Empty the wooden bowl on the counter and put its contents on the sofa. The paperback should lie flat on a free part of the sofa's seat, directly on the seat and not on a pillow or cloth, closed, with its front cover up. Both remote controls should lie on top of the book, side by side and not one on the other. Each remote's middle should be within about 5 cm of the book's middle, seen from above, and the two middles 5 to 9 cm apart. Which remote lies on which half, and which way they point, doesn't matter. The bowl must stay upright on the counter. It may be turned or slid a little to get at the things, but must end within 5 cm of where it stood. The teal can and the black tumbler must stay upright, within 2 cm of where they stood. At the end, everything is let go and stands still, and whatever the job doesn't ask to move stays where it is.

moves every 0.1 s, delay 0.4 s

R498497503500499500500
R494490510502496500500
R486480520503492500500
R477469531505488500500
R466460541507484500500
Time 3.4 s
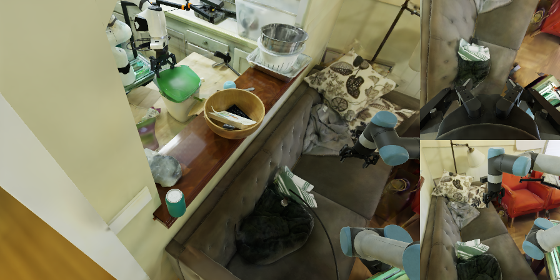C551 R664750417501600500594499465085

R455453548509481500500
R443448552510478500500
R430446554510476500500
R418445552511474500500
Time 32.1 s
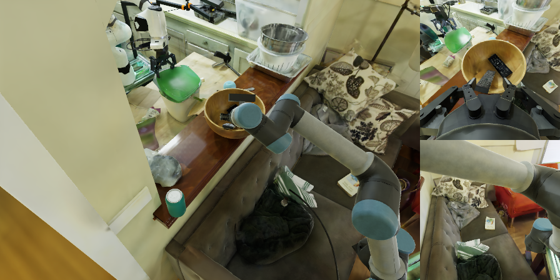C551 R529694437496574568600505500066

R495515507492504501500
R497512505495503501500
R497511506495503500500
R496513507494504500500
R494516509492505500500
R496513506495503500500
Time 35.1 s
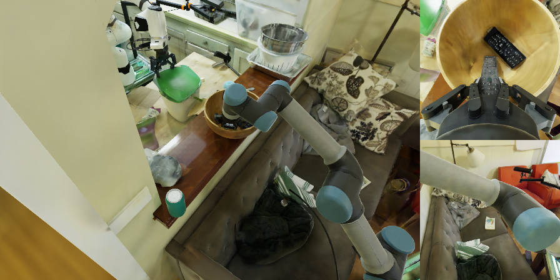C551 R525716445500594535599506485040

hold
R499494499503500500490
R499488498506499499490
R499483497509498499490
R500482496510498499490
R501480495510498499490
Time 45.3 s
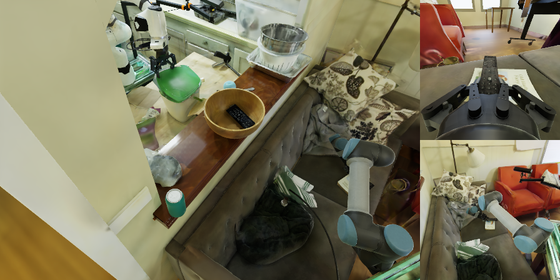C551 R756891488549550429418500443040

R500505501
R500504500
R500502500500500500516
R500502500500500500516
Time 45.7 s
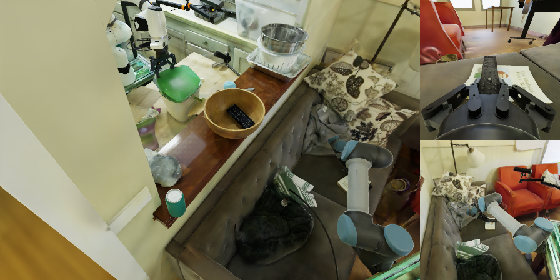C551 R756895488549550429418500443040

R500501500500500500516
R500501501500500500512
hold
hold
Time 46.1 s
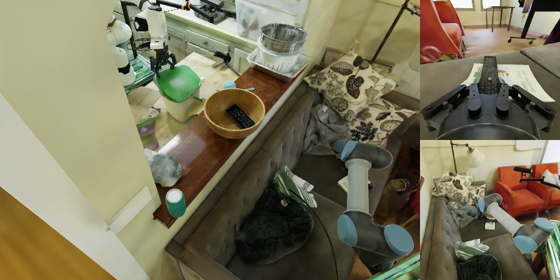C551 R756896488549550429418500443043

hold
hold
hold
hold
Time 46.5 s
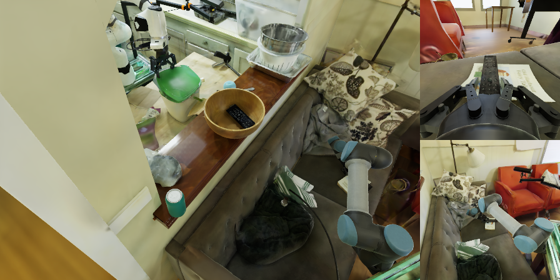C551 R756896488549550429418500443056

hold
R499494500
R499488501
R499482502
R499481503
R499486503
R499485503500500499518
R499483503500500499518
R499478504501500499517
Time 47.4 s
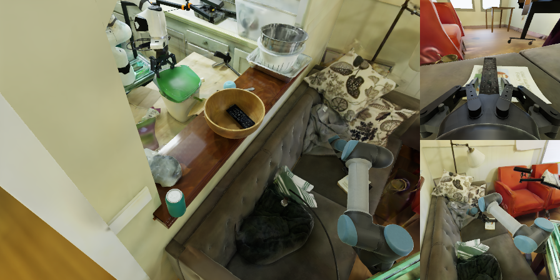C551 R756894488549550429418500443056

R499478504501500500505
R499478504
R499483503
R499489503
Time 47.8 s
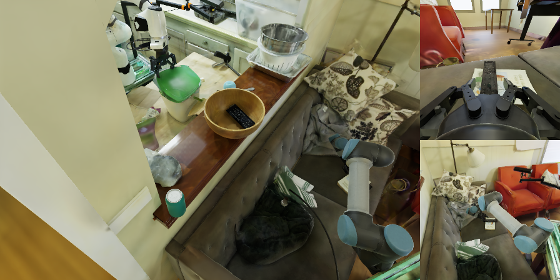C551 R756889488549549428418500443072

R499494503
R499495503
R499495503
R499495503
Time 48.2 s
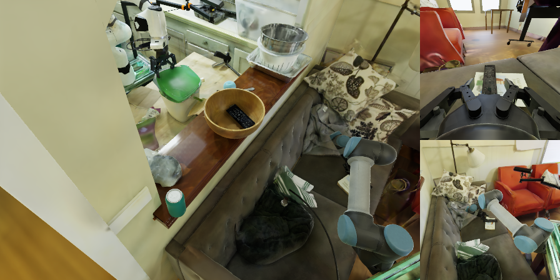C551 R756884489549550428418500443074

R499496502
R500498501
hold
hold
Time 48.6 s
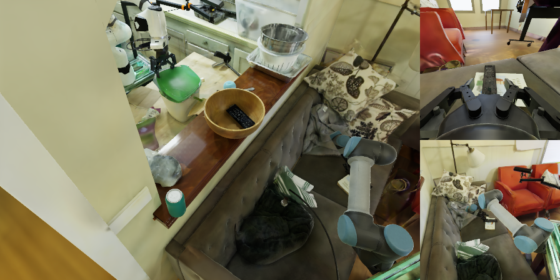C551 R755884489549550428418500443074

hold
R500495502500499501500
R499483509502498502500
R497464519503497505500
R495443529506496508500
R492423535507493511500
R489404539509491512500
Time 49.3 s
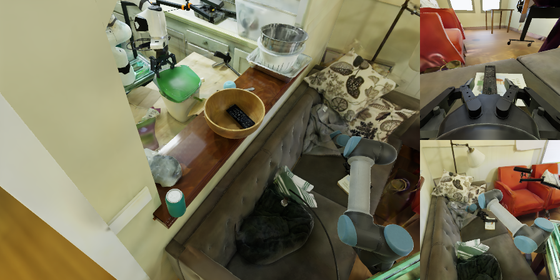C551 R755882490549550429418500443074

R484388540510488513500
R480374538512486515500
R474363532513482516500
R470353523514479515500
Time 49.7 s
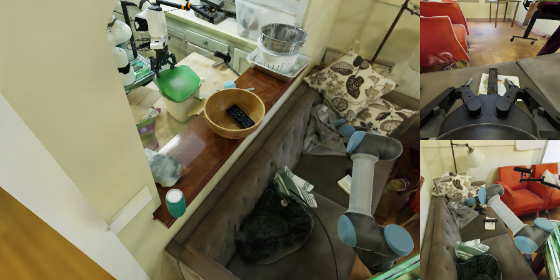C551 R753861500548560436422496438074

R478403512509486509500
R476400505510484509500
R469388498511481509500
R473399497510482508500
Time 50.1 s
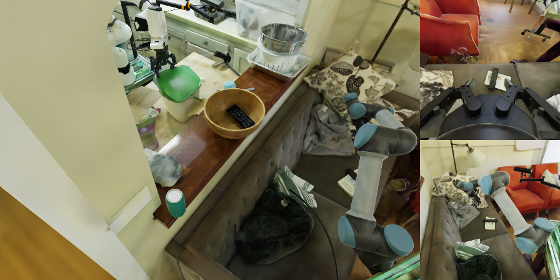C551 R746815513546577455436493424074

R470399489510481506500
R466391480512478506500
R470403481511480505500
R469407474511480503500
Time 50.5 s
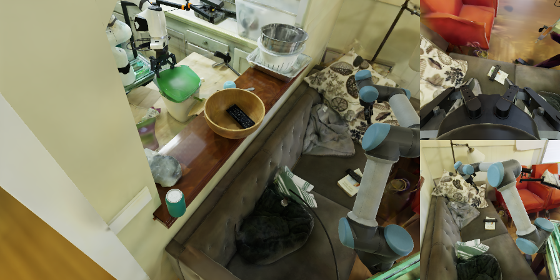C551 R736775515543587476455498411074

R464404465511477502500
R451371447515470501500
R453384442515471499500
R457398440514473497500
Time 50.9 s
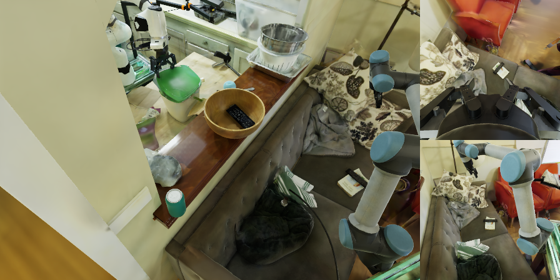C551 R725740509540591498477508403074

R461414441513475496500
R466429446511479496500
R472446454509483496500
R480462465507488497500
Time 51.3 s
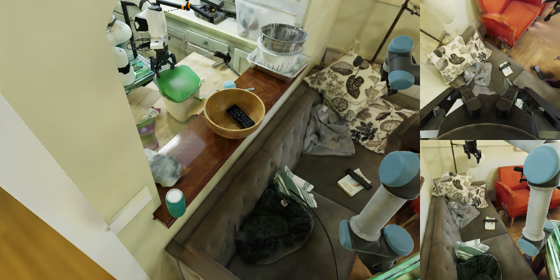C551 R710700491536589527510525404074

R488478478504492498500
R495491491502497499500
hold
R500502502
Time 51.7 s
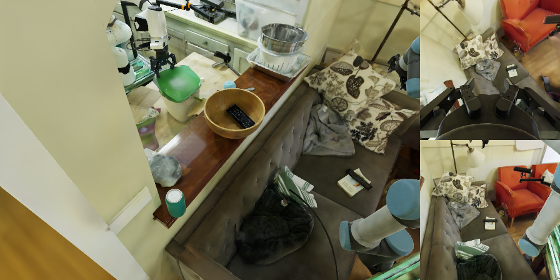C551 R698674472531583547535537414074

R501502502
R501502502
R501501501
hold
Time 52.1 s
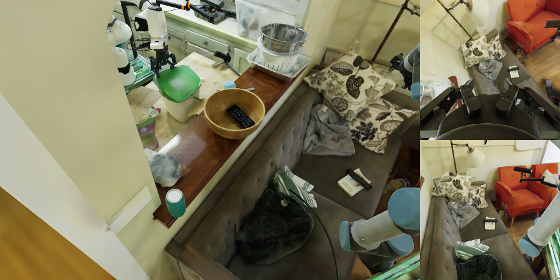C551 R696670468530581551539539417074

hold
R495501504499497499500
R478502513498490498500
R451503526496480496500
R421506536495469494500
R393509540494460492500
R369513536494453490500
R347517527494449489500
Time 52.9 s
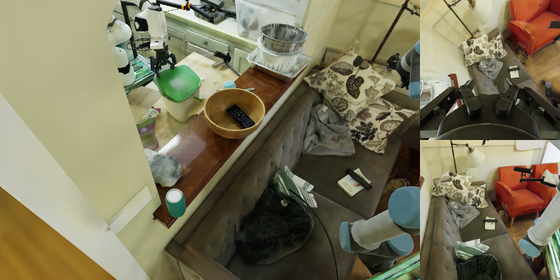C551 R691671471527581552546536419074

R396513514496466493500
R388517503497464492500
R372521491498460491500
R384519490499464492500
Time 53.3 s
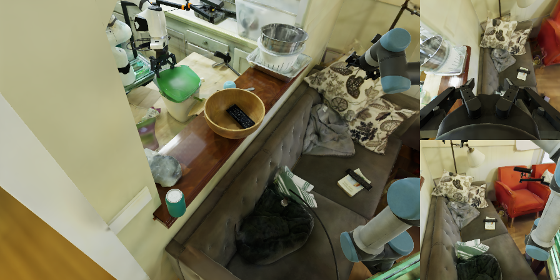C551 R653674484509583555583525449074

R387520478499466493500
R383523466500464493500
R395520468500468494500
R408521463501471495500
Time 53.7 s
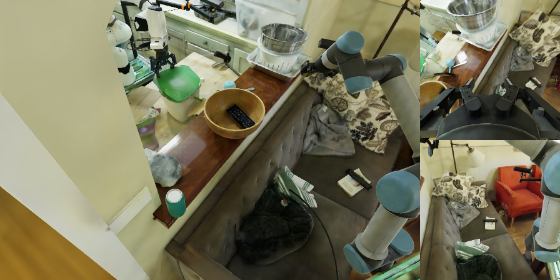C551 R608681485492585552599513494074

R417519460501474495500
R404523450501470494500
R440515466501481496500
R473507483500491498500
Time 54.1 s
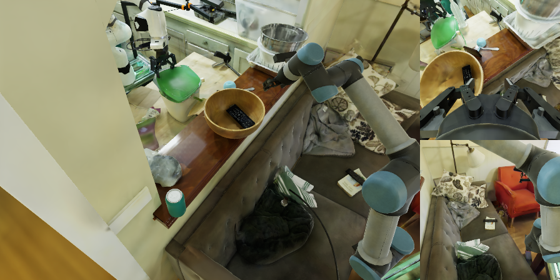C551 R572688476480586546595506532074

R492502496
hold
hold
hold
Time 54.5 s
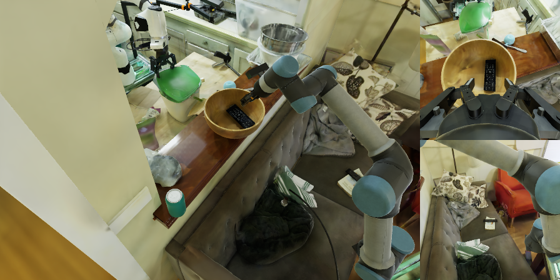C551 R545695462472587540581500558074

hold
R499506501
R498512503500501498500
R498516504500501497500
R498515504500501497500
R498516503500501497500
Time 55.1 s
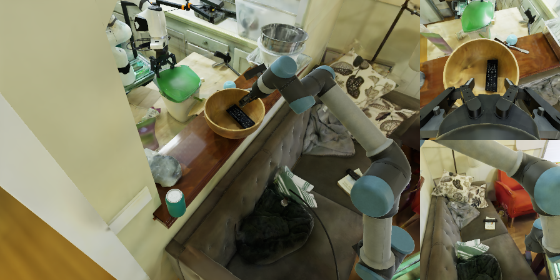C551 R544695462472588539580500559074

R498513502
R498513503500501497500
R498514503
R497518504500501497500
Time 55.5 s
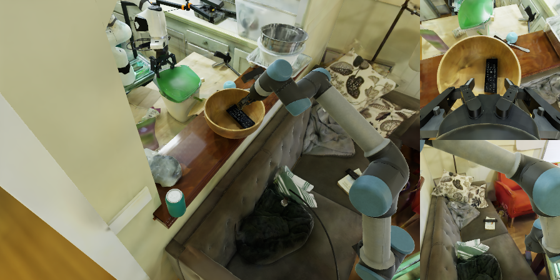C551 R543700463475588539581497559074

R497518504500501497500
R497517504500501496500
R498513503
R498513502500501497500
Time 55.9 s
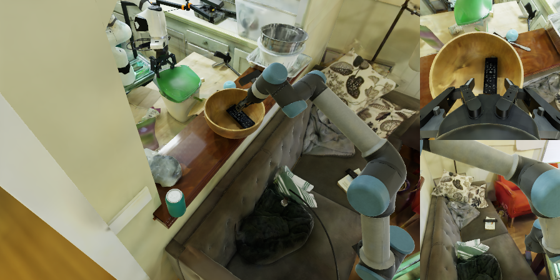C551 R543705464477589539581495558074

R498514503
R498517504500501497500
R498517504500501497500
R498518504500501496500
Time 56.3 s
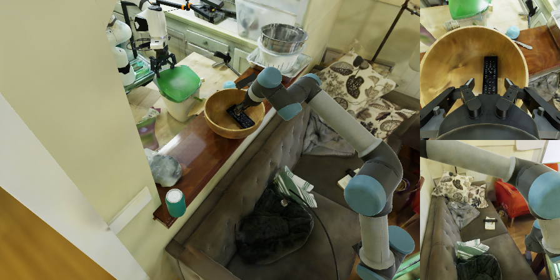C551 R542710466481590540582492557074

R498513503
R499513503500501498500
R499514504500501498500
R499518505500501497500
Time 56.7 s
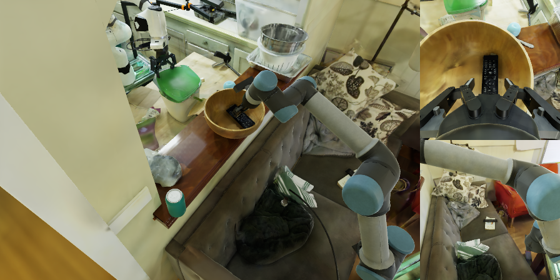C551 R541715467484590540582489556074

R498518505500501497500
R499516504500501497500
R499516504
R499517505500501497500
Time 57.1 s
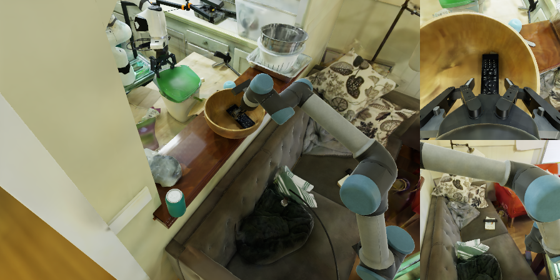C551 R541720468487591540582487555074

R499518505500501497500
R500518506500501496500
R500513503
R500510502
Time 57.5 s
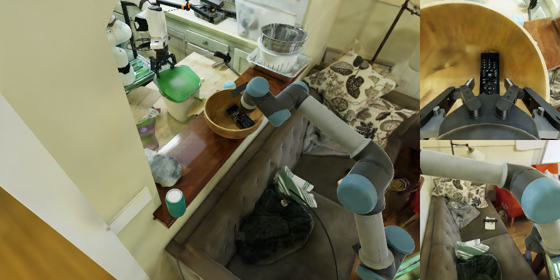C551 R540725470490591540582485555074

R500508501
R500508501
R501506501
R501504501500500500460
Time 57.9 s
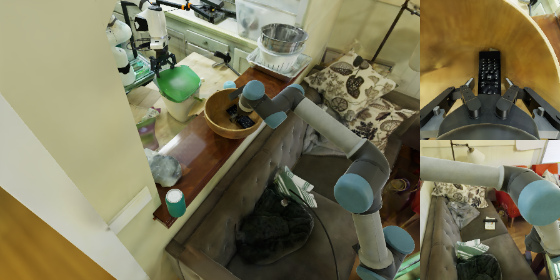C551 R540730472494591541582482554074

R501502501500500500460
R501501500500501500460
R502500500500501500460
R501500500500500500460
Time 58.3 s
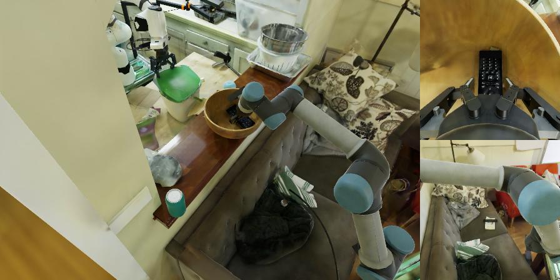C551 R540732472494591540582482554073

R501500500500500500460
R501500500500500500460
hold
hold
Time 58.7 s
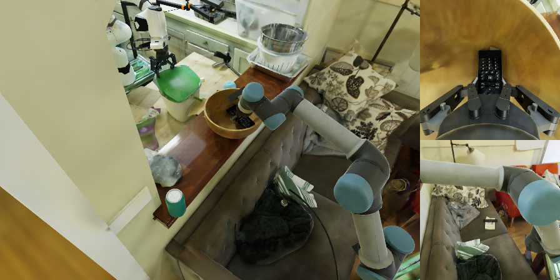C551 R540732472494591541582482554050

hold
hold
R500494499
R498488499
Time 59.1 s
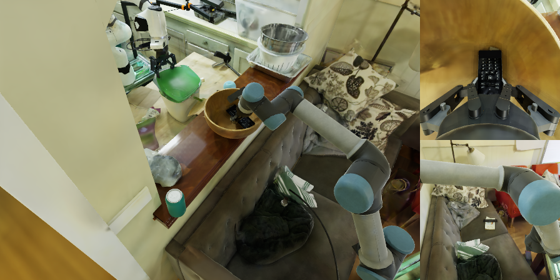C551 R540732472493591541582482554050

R497483498
R495484498
R495484497
R495489498
R496488498
R496487498
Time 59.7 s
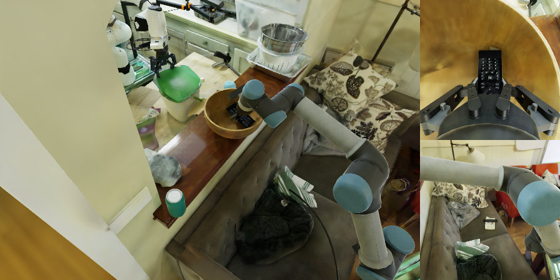C551 R540728472494591540582482554050

R495483497
R495484497500499501490
R495484497
R496489497
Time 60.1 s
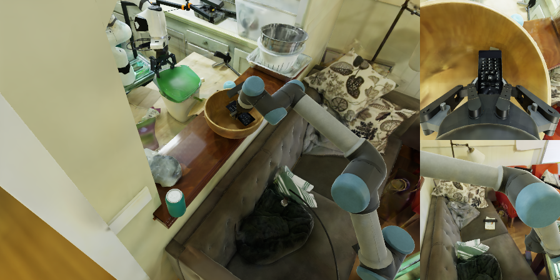C551 R539724471494591540582482554050

R497489498501499502490
R497488497500499503490
R498483496500499504490
R499481496500499504490
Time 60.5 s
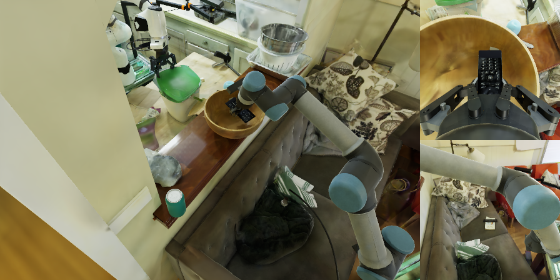C551 R538718470493591540582483554050

R500482497501499504490
R500485498501499503490
R500483498501499504490
R501482498501498505490
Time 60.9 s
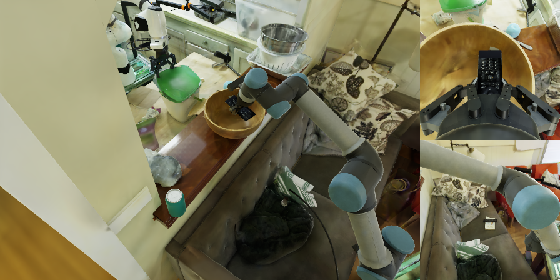C551 R538714469490591540582485555050

R502478497501498506490
R503478497500498505490
R503478497500498505490
R502483498500499504490
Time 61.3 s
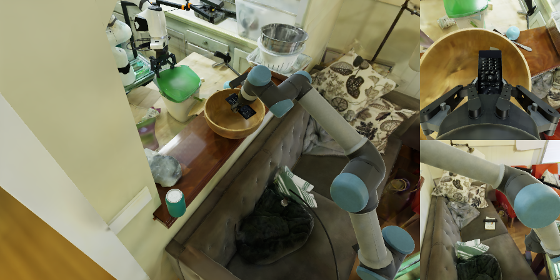C551 R538710469486591540582488556050

R502484497501499504490
R502483497501499505490
R503479497501498506490
R503479497500498506490
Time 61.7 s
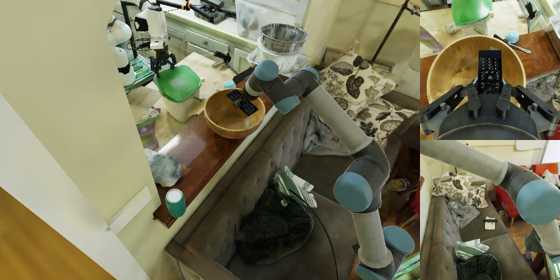C551 R539704468480590539581493558050

R503479497501498505490
R502484497501499504490
R501489498
R500494499
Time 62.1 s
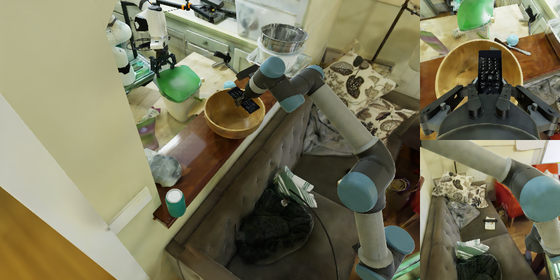C551 R540699467475589539581497559050

R500495499
R500495499
R500495499
R500496500
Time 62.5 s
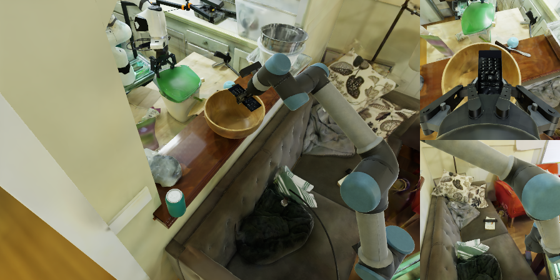C551 R540696466472588539580500560050

R500497500
R500498500
hold
hold
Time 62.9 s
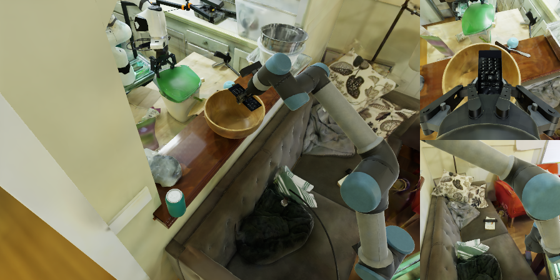C551 R540695466471588539580500560050

hold
R504499502
R517497508500502500490
R535494517501504500490
R555492524502507500490
R572491528502509501490
R587491528502511501490
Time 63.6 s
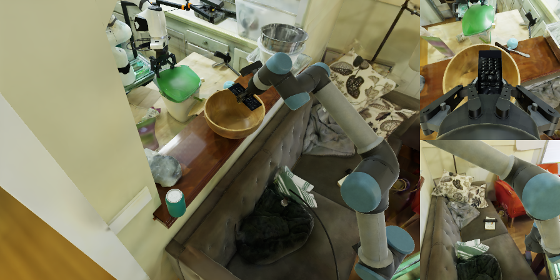C551 R541694467471587539580500560050

R598493525503512501490
R605497519504512500490
R610502511504513500490
R611507502503514500490
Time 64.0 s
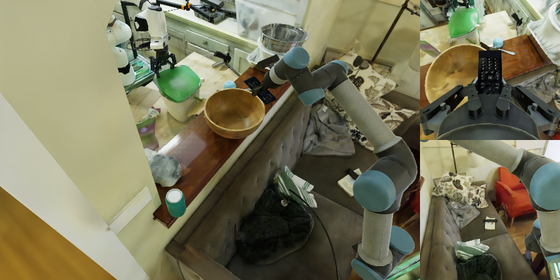C551 R561691475474586543585499552050

R607513493503514500490
R601518486503513500490
R591520480504512500490
R581522477503512499490
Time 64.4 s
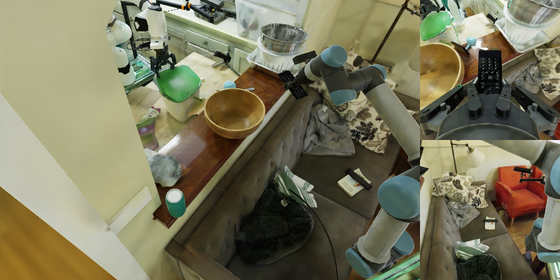C551 R599691481481584551592498538050

R568523477503511499490
R554522479502509499490
R539518483501506500490
R524512489500504500490
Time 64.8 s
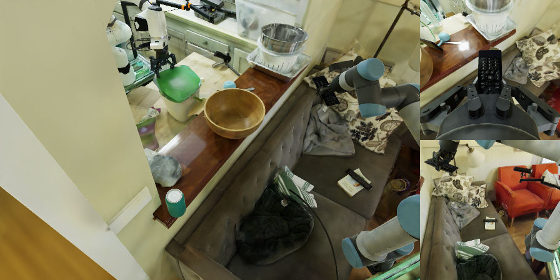C551 R634696476489582557597497523050

R511507496
R503504499
R500502500
R500502500
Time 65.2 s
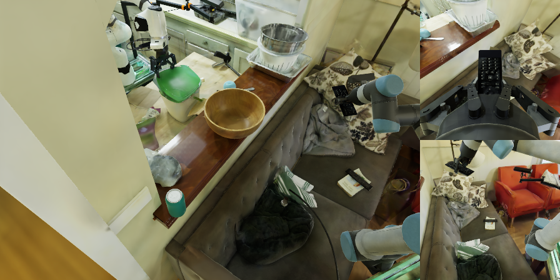C551 R653703468496580560599496512050

R500502501
R500502501
R500502501
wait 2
R502506505500499499490
R509520519498498498490
R521543539496497497490
R536568558493495496490
R551592569491494495490
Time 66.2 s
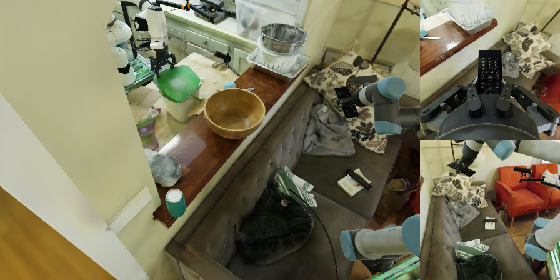C551 R654704468497580559599496511050

R566613573489492495490
R547580547493495497490
R556592541493493498490
R569612535492492498490
